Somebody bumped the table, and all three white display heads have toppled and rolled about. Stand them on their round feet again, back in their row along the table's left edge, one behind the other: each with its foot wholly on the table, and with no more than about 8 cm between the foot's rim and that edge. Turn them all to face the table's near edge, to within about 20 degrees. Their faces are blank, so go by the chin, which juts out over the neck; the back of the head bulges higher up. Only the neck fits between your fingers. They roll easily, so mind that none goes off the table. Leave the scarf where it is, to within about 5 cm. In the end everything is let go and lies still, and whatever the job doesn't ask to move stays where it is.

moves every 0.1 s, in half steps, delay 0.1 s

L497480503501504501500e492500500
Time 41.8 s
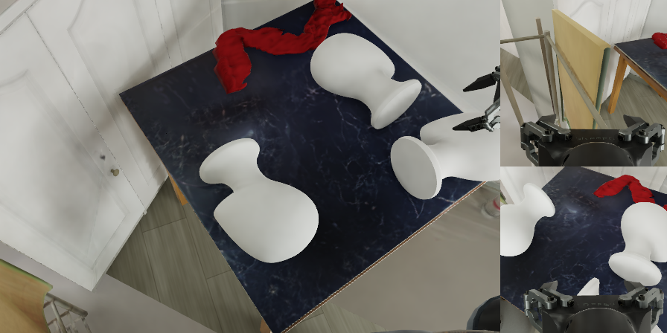C562 R604664370449583524545502589103e660613265 L392668234486560579598499519104e473633119

L497428511504514507500e470500505
L499370516510524513500e449498510
L507338515512528517500e441498513
L514346508512526517500e444496512
L516394504509518511500e461498509
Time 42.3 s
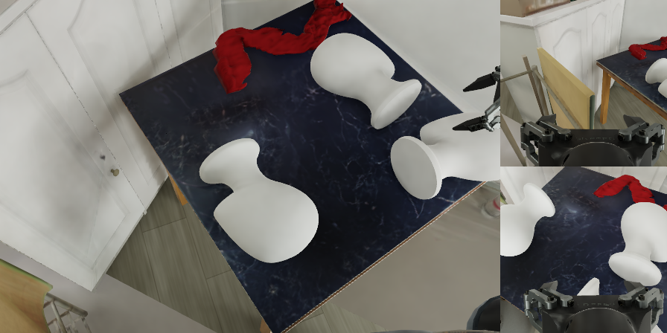C562 R604664370449583524545502589103e660613265 L395641237496554584600506500104e464633120

L504456498504506504500e485498505
L499490499
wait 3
L500500503e497500500
L502502507501502501500e494506503
L503506514504506501500e490514507
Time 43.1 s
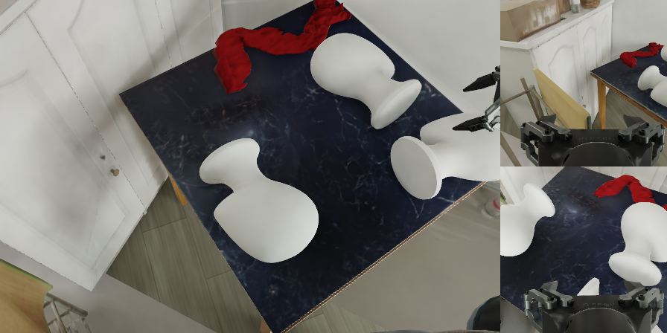C562 R604664370449583524545502589103e660613265 L396632238499551586599510495104e460633122

L506508523506508503500e487522510
L508510530507508501500e483528514
L511510538509512503500e479536519
L517510546511514505500e475540523
L519506552513516507500e471542527
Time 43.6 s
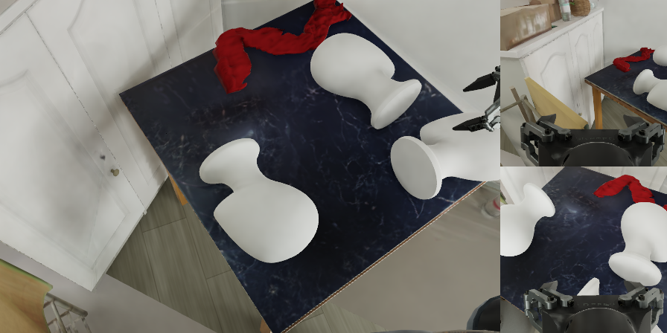C562 R604664370449583524545502589103e660613265 L398634245505546589599513488104e455640125

L524506559511518508500e465544533
L530502567513522510500e460544539
L537500574516524512500e456544543
L541496578516526515500e454542548
L548492582514528517500e449538553
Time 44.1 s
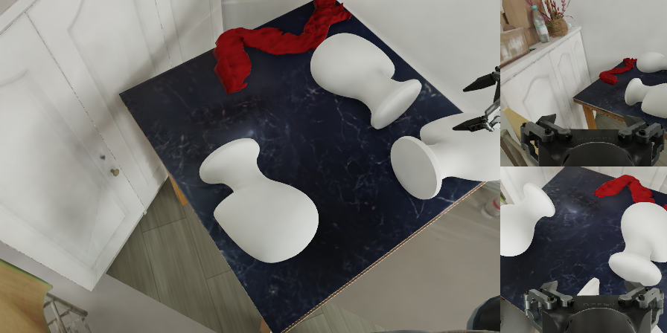C562 R604664370449583524545502589103e660613265 L404635259516537592594522475104e448650133

L554486582515528519500e445532558
L560482582516530521500e446526559
L565478582516532524500e442518563
L570478578513530527500e441510565
L574478573513530529500e441502565
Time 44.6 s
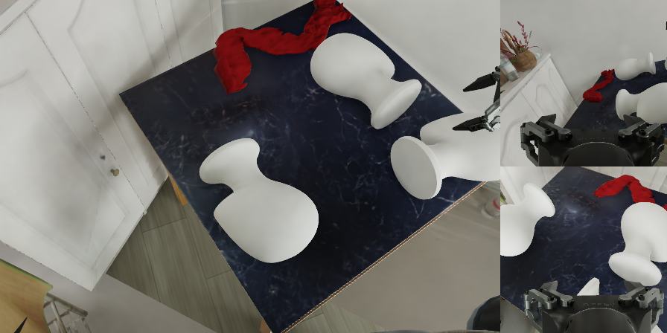C562 R604664370449583524545502589103e660613265 L419632282535529589577545455104e432657149

L578478566515532531500e442494563
L575480561513532532500e442484563
L573482554511530535500e443476562
L572486547511530538500e445468558
L569490538511528538500e450462552
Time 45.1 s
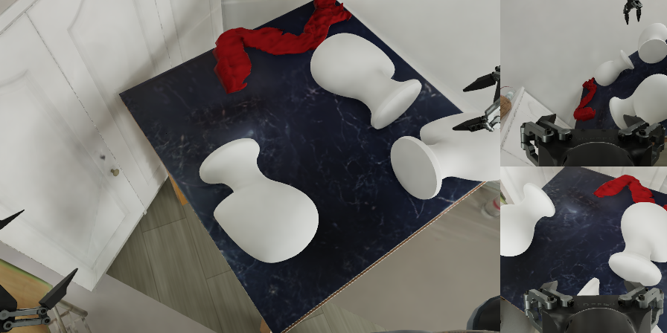C562 R604664370449583524545502589103e660613265 L436628297549532581550566444104e419655164

L560496533508526538500e456456546
L553500526508526538500e457450542
L543504519506524539500e464448535
L534508513505522538500e469446529
L527510509505520538500e474446522
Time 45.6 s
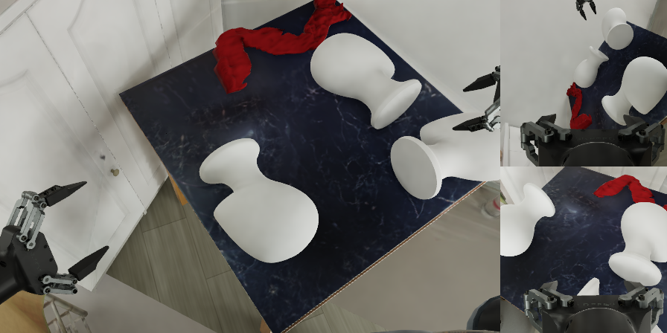C562 R604664370449583524545502589103e660613265 L451628305554545571506582443104e408643175

L517514505505518535500e478446515
L510514501504516534500e483448509
L500516500502514532500e486450506
L496514496501512531500e489452503
L491514495501510528500e493456499
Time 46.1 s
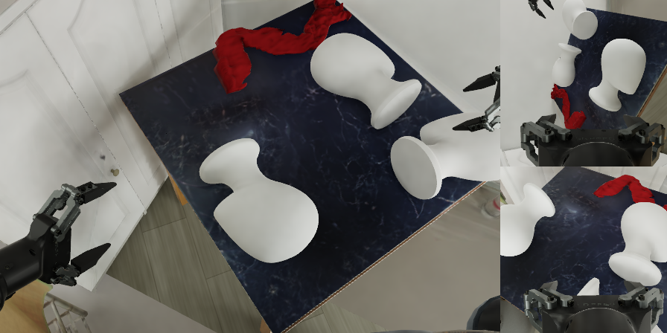C562 R604664370449583524545502589103e660613265 L453632306548559565473580447104e403629179

L487514493501510525500e496460496
L484514493500508523500e498464493
L483510492500506523500e500470492
L484510490500506520500e500474492
L486508492499506516500e500478492
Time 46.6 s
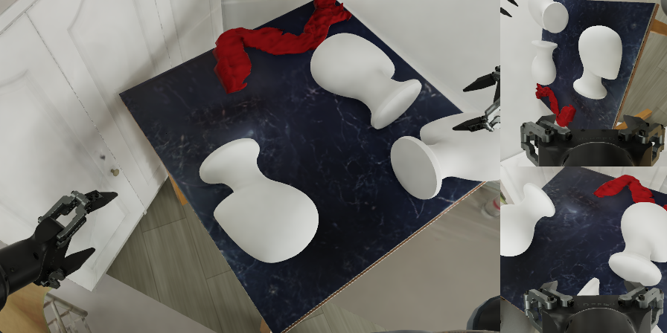C562 R604664370449583524545502589103e660613265 L450636304539569562452572449104e402620178

L484508493499504513500e501482493
L486504495502502510500e501486493
L490504496502502507500e501490493
L497504497e500494497
Le500496500
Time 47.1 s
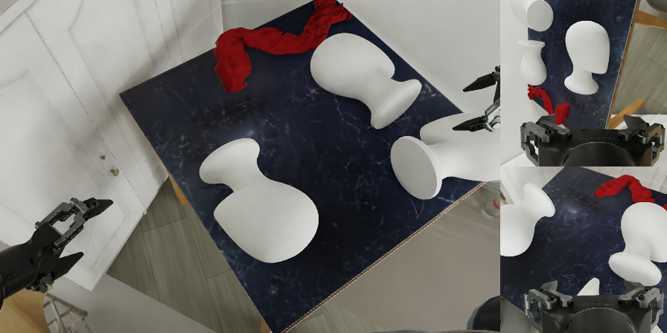C562 R604664370449583524545502589103e660613265 L447637303534572561445568451104e402617176

hold
hold
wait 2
L504502507499502499500e497500509
L516508529501504493500e491502530
L532520562501510484500e484504557
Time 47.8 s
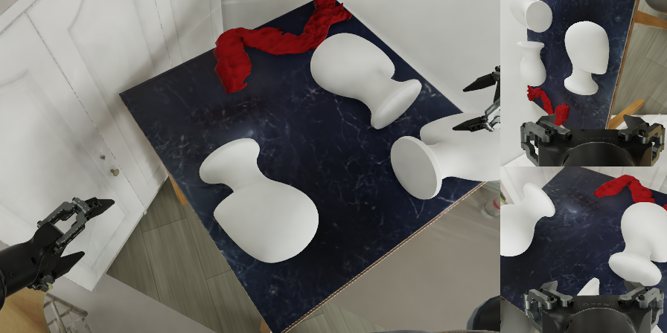C562 R604664370449583524545502589103e660613265 L448638304535571560445568452104e401616178

L547538584500514480500e481502584
L559554603498516479500e482498608
L570572612495516479500e487494626
L579594614491518483500e496490640
L583614607490518487500e509484647
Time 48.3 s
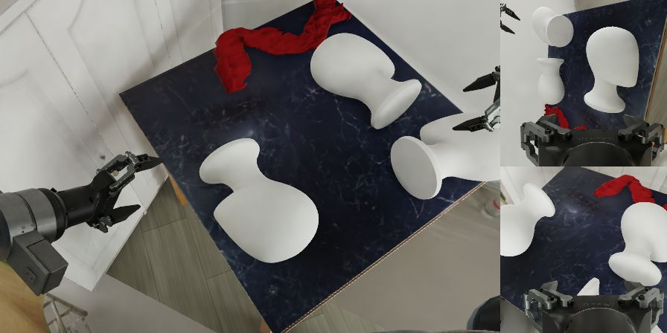C562 R604664370449583524545502589103e660613265 L464651328556564553451577459104e398616202

L580630596489518495500e521476648
L568640576489518503500e533472642
L554636563492518509500e545468632
L536628549493516513500e551468618
L519610538493514516500e553470601
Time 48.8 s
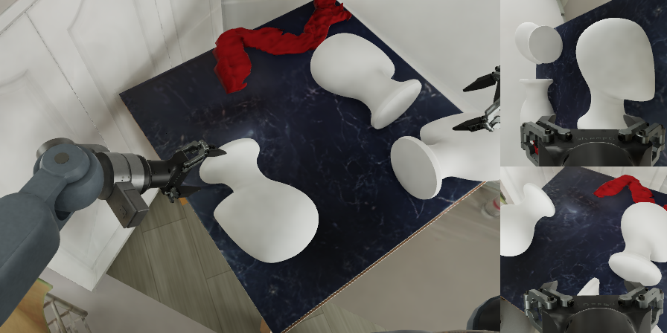C562 R604664370449583524545502589103e660613265 L485683348565567536444574463104e405610238

L506588528496512516500e550474581
L496562521497510514500e539480557
L493536513499506510500e525488532
L493512510e510494513
L494502506
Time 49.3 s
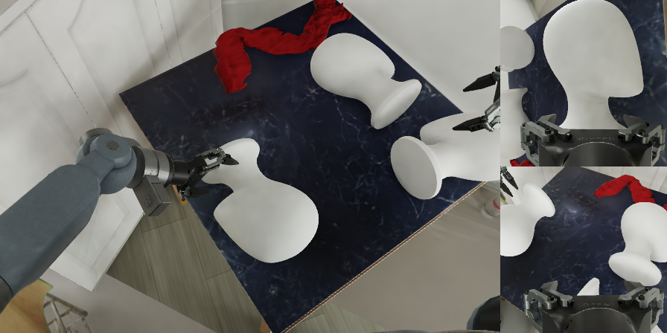C562 R604664370449583524545502589103e660613265 L488700353561574528434567467104e415605255

hold
hold
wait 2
L507508504
L514518505
L519524507
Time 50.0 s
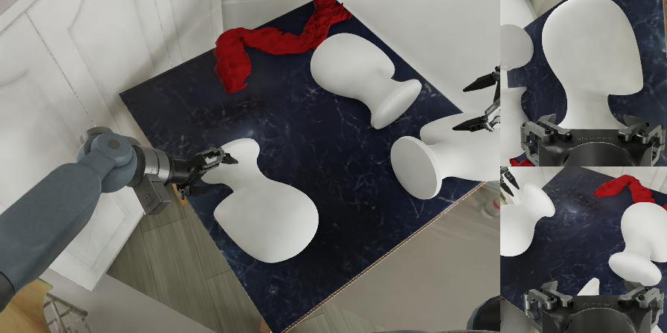C562 R604664370449583524545502589103e660613265 L488701354560574529433567467104e416605256

L517524508
L516524510
L514522508
L514522508
L516522510e514506517
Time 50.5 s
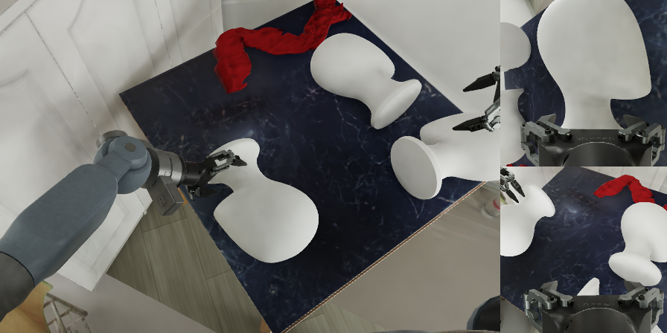C562 R604664370449583524545502589103e660613265 L493707356561574528433567467104e418609259

L517522508e516506518
L514522508
L511520508
L511520505
L510514507499498501500
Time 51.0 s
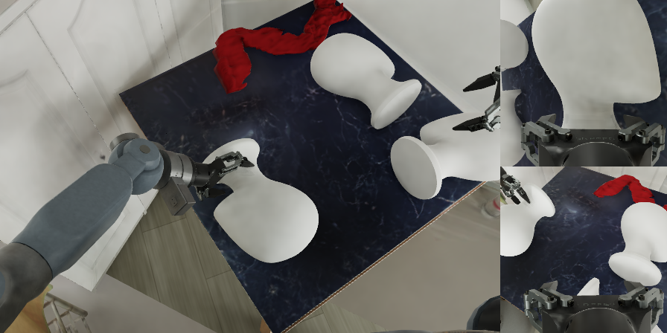C562 R604664370449583524545502589103e660613265 L497712357561574528433567467104e421611263

L509514505
L509512505
L507514504
L507512504
L507510504
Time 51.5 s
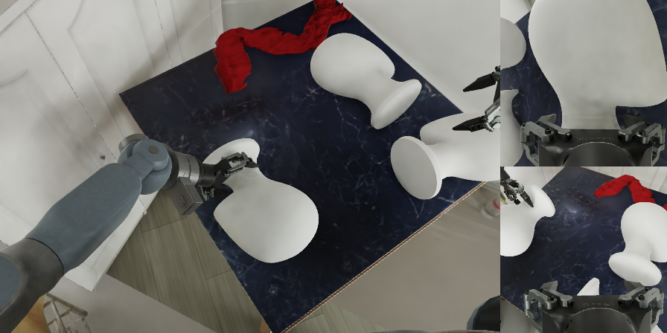C562 R604664370449583524545502589103e660613265 L499714358560575528433566466104e423613265

L506510506e501520501
L504510504e500522500
L506508503
L504508504
L506508506
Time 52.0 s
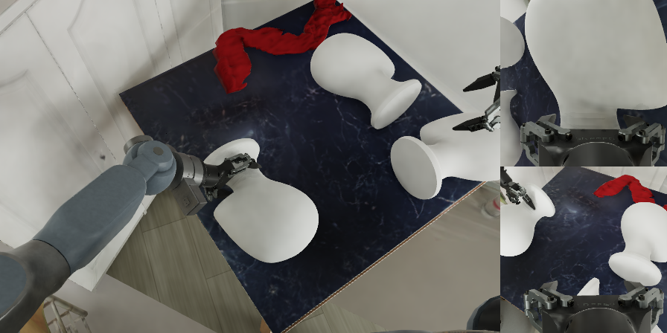C562 R604664370449583524545502589103e660613265 L501717359560575528433566466104e424616265

L507508504
L504508504
L504508504
L506508506
L507508504
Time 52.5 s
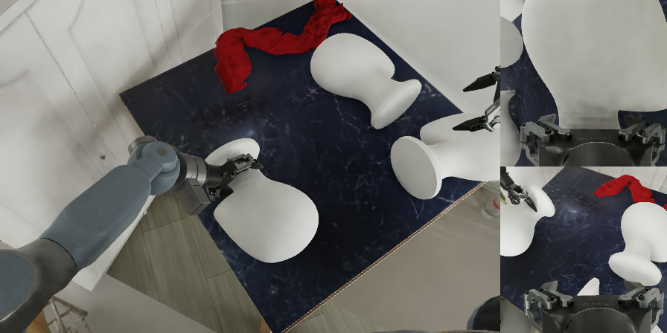C562 R604664370449583524545502589103e660613265 L502718360560575528433566466104e425617266

L506506503e500518497
L501502501e498516496
hold
hold
hold
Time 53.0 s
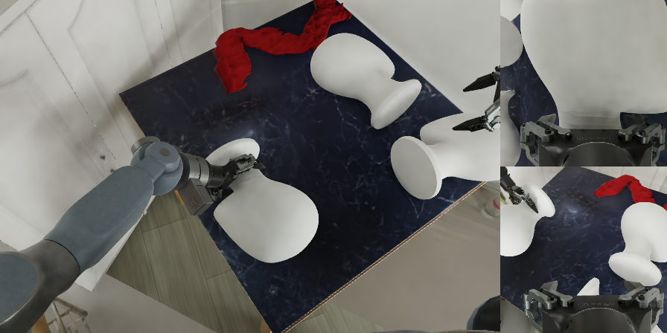C562 R604664370449583524545502589103e660613265 L503719360560575528433566466104e425619266

hold
L499502501499500501460
L500502500499500501460
L501500501500500500460
L500500500500502500460
L500500500500502500460
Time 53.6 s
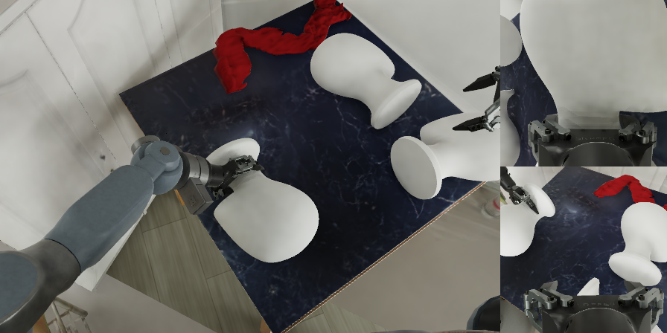C562 R604664370449583524545502589103e660613265 L503719360560575528433566466091e425619266

L500500500500500500460
L497462506494490489490
L493424513490480476490
L491408524491478472490
L492416523489478471490
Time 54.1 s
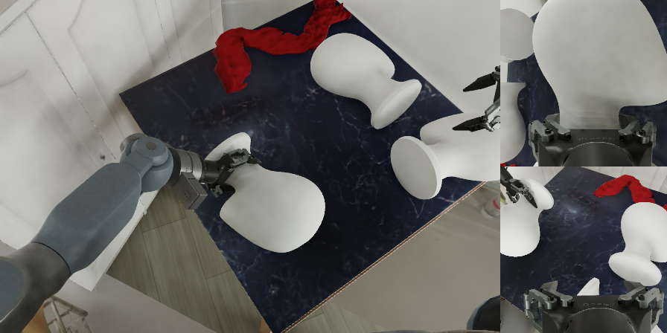C562 R604664370449583524545502589103e660613265 L502711361564571530443570456090e423618264

L493428519488478472490
L489432523489478471490
L491434524489478471490e481516476
L491438524489478471490e481522476
L489442526489476471490
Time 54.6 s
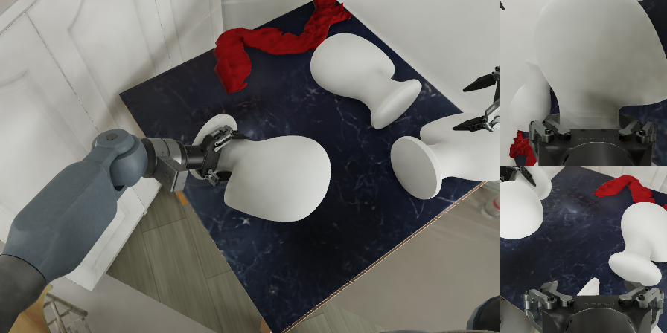C562 R604664370449583524545502589103e660613265 L499695366574557536473574439090e418619259

L491444524489476471490
L491446521489478471490
L493448521489478471490
L492450523489478471490
L492450520489478471490e488524478
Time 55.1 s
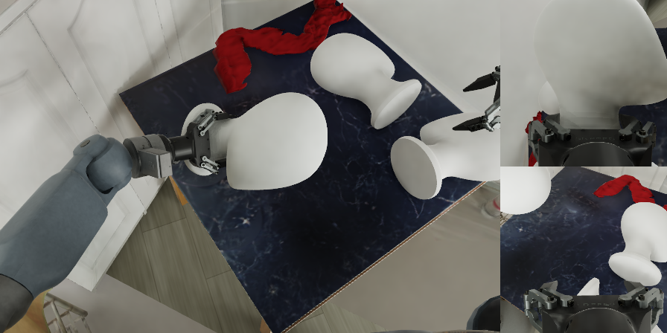C562 R604664370449583524545502589103e660613265 L496684371578542547506569428090e415622254

L496466513494486483490e493520485
L503482506498496493490
L507488501
L504488504
L502486504
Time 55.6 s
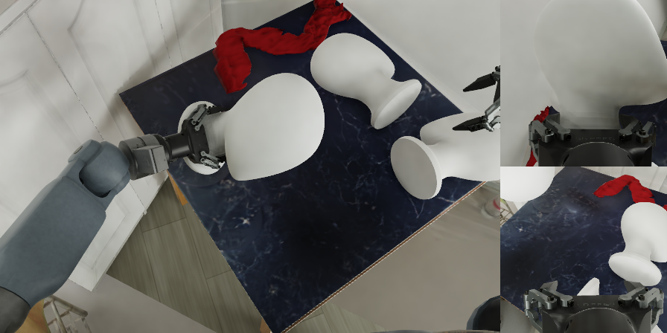C562 R604664370449583524545502589103e660613265 L495680373577537551518564425090e413625251

L502486504
L502490504
L500492503
L500494503
hold
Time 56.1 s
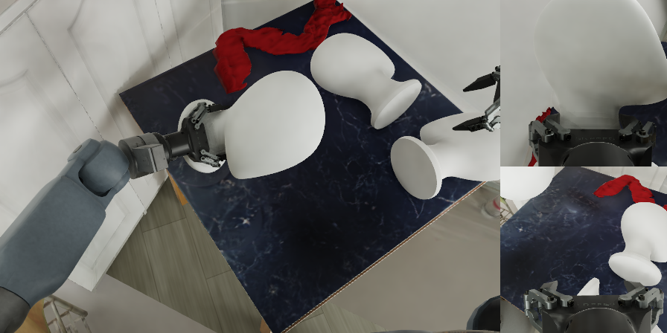C562 R604664370449583524545502589103e660613265 L495679373578536551519564426090e413625251

hold
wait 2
L502502504500498497490e501504501
L502504516497494489490e507510507
L501512531492486479490e514520514
L493522548488478472490e520530519
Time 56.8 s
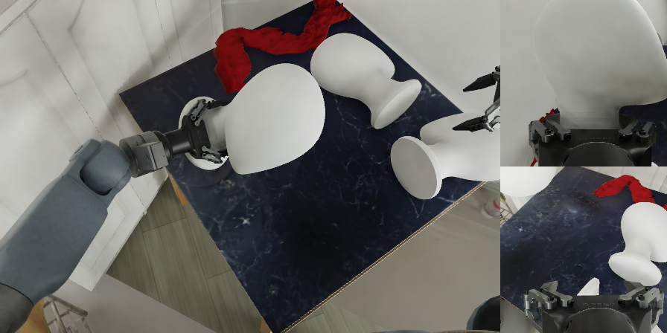C562 R604664370449583524545502589103e660613265 L496678376578531554526562426090e414627252

L484532560485472466490e526538522
L473542571484466462490e532542525
L459554577482460458490e536546526
L446564576481456459490e540548525
L436572572482456464490e542550523
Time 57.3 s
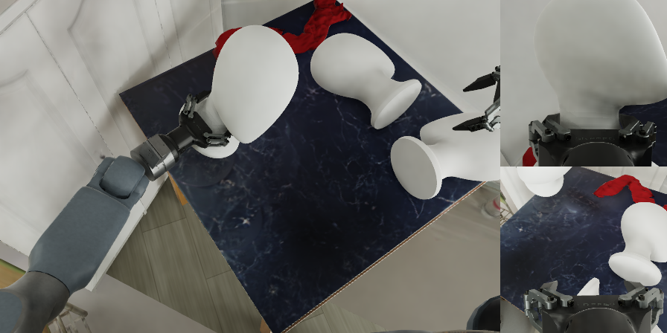C562 R604664370449583524545502589103e660613265 L490685394567513573566536434090e422636259

L431578564484456465490e543548522
L429582551485458469490e543544519
L431578537485464475490e537540513
L441568527488470480490e531532511
L455554518491476486490e526524508
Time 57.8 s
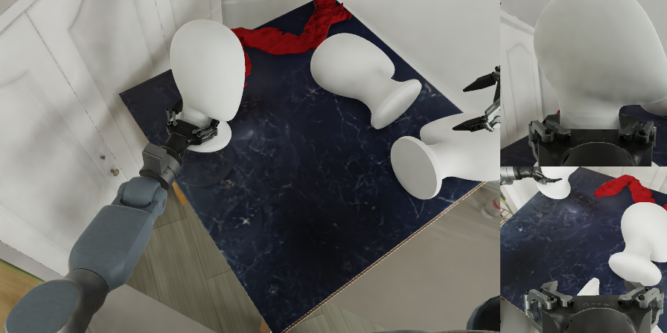C562 R604664370449583524545502589103e660613265 L473702409538508592592504462090e432647263

L476536508496486493490e516516504
L494514500e504506501
L501504499
L503502497
L503502497
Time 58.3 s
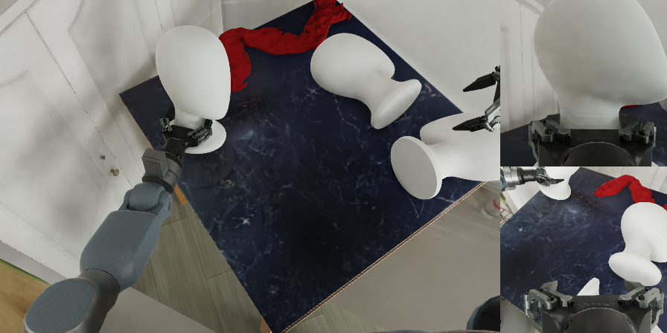C562 R604664370449583524545502589103e660613265 L468708411529509595596498471090e435650264

L506502497
L506502497
L503502497
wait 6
L500508500
L500516500497502500490
L500522500
L497516503
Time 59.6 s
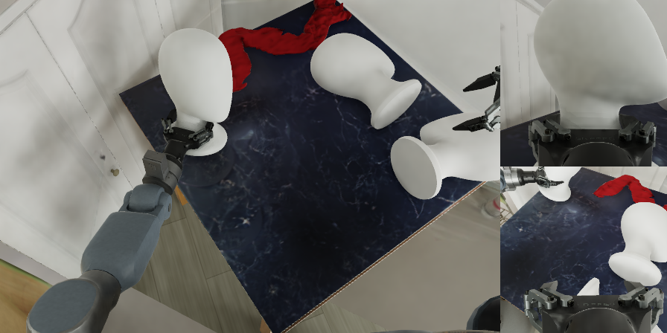C562 R604664370449583524545502589103e660613265 L468710410531510595595498469090e436651264

L497512494
L494514486e493518482
L494514486e491520480
L494518486
L494520483
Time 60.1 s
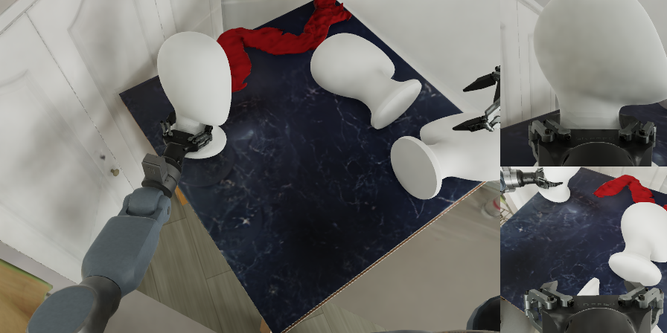C562 R604664370449583524545502589103e660613265 L468710409531509595595499469090e435653262

L494520486
L494522486
L493522485
L491524483
L493524485e497518483
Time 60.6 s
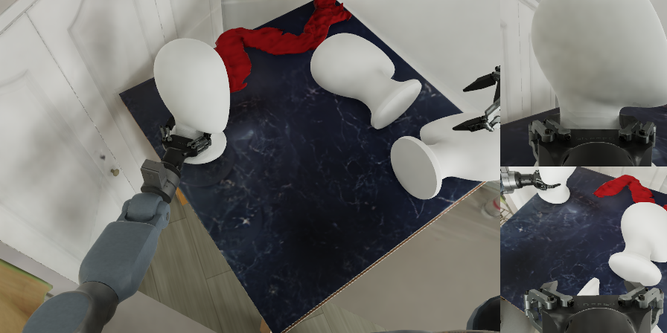C562 R604664370449583524545502589103e660613265 L467712406531509595595498469090e434654260

L493522487e498522482
L491522489
L491522489
L491524489
L491524489
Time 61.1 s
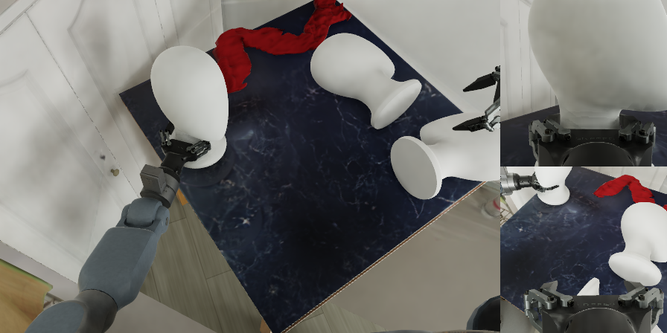C562 R604664370449583524545502589103e660613265 L467714404531509595595498469089e433657258

L491524489
L491524489
L491524489
L493522493e505518489
L496524496e508522489
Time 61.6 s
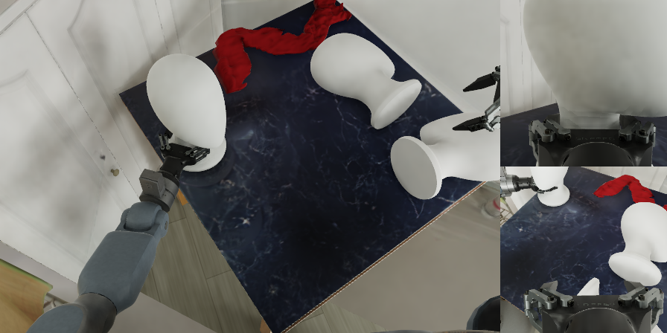C562 R604664370449583524545502589103e660613265 L466715402531509595595498469089e433657257

L494526497
L496528496
L497528494
L497524494
L497524494
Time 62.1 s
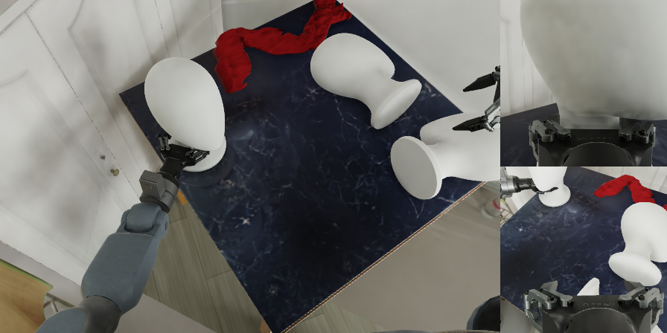C562 R604664370449583524545502589103e660613265 L466716402531508595595498469089e434660256

L497524494
L497524494
L497524494
L498522493
L498522493
L498524493
L498524493
L498522493
L498522493496500502515
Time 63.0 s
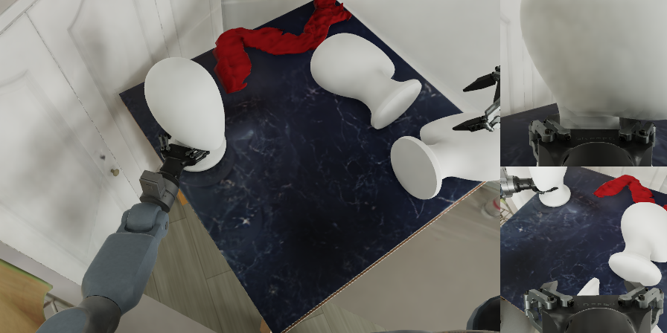C562 R604664370449583524545502589103e660613265 L466716403531508595595498469089e434660256

L497522494496500502515
L497520494496500502513
L501506499499500499505
hold
hold
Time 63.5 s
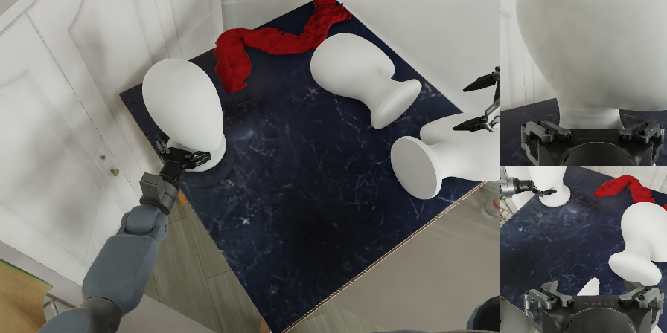C562 R604664370449583524545502589103e660613265 L465719402531510595595498469102e434661256

hold
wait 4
L500496497500504506500e493490502
L501486487500520520500e476466508
L494478469501538537500e458434512
L465480450498548548500e445406514
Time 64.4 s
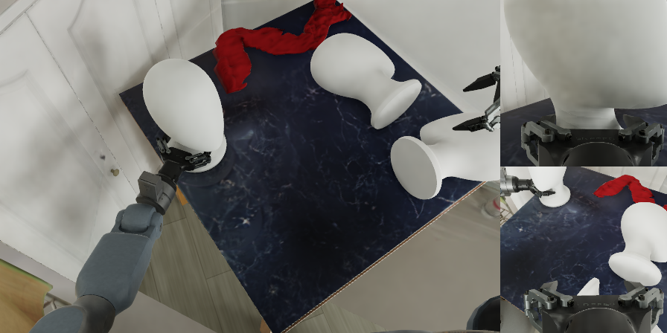C562 R604664370449583524545502589103e660613265 L467719399540514591591506459102e432656256

L435492426493552557500e444390510
L401500410487548557500e445386503
L379504404483540553500e455394495
L386502413482528541500e466412492
L422498442488516527500e480444492
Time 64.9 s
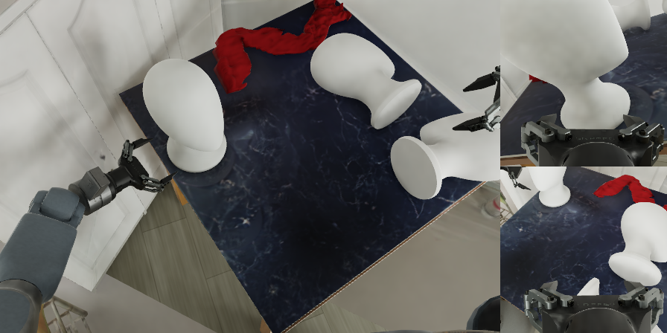C562 R604664370449583524545502589103e660613265 L450718380560543568559533426102e420633258

L470498477496508510500e493478496
L501500493
hold
hold
hold
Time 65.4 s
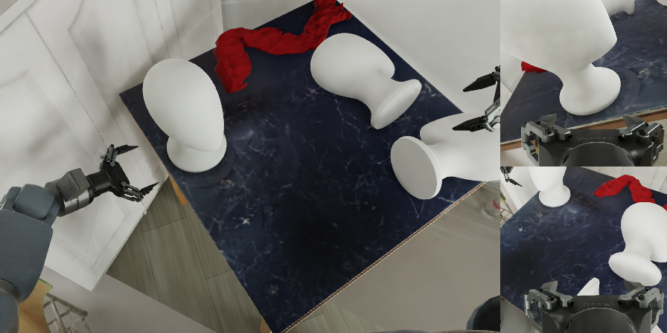C562 R604664370449583524545502589103e660613265 L440718373560553561550535421102e418626257

L503500500e499494499
L513500498503500503500e496486499
L525498497504500504500e494476497
L541498486507502504500e493468496
L548498479509502503500e491460495
L557500466509502503500e490456493
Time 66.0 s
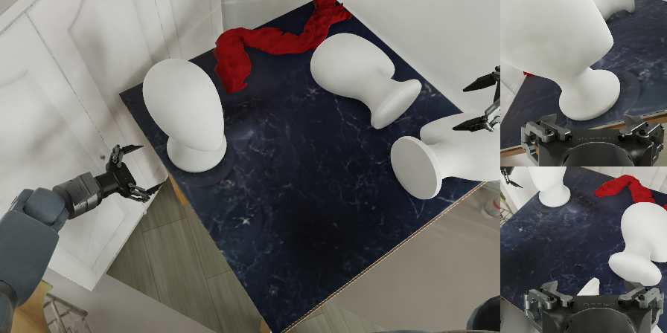C562 R604664370449583524545502589103e660613265 L444718373557551564549541423102e416621256

L558496456510500501500e490450490
L560492444508498497500e491448489
L557490435507498496500e491448489
L552486428506496494500e493448487
L544482428506494494500e494452486
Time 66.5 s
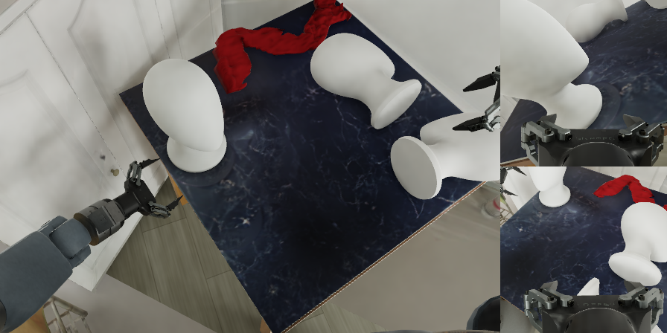C562 R604664370449583524545502589103e660613265 L456715362555545570551548429102e414609254

L538480431504494493500e494458486
L531480441503494491500e497466489
L522484454503494494500e498474490
L512490470e498482493
L508496486e500492497
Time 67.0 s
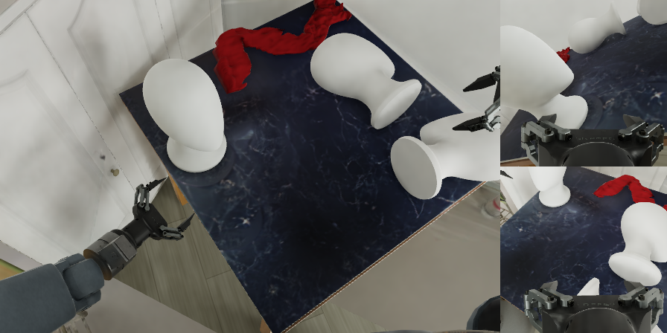C562 R604664370449583524545502589103e660613265 L463711348553540575558549434102e413600252

L503498497
hold
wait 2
R500500506500502503500e500504503
R502504518497506511500e499514510
R501506537495512523500e498528523
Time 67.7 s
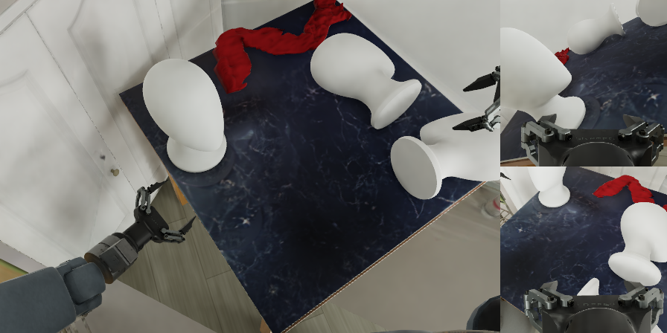C562 R604664371448582524546503589103e660614266 L463710347553540575558548434102e413600251

R505510555494516530500e494538535
R510510573491520536500e491544547
R515510586491524538500e487544557
R520506594491526538500e483540561
R530504601492528537500e480532564
